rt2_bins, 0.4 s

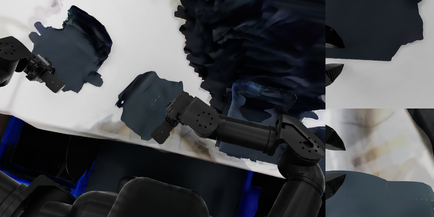R 373 -12 16, 10 -4 -99, 45 89 1, 40. L 425 544 20, 11 19 -97, -87 49 -1, 27. Camera 161 6 992, 23 5 -97, 22 -98 0

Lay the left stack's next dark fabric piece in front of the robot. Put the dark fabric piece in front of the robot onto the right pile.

0 128 128 130 128 127 128 255 128 129 130 128 128 128 255
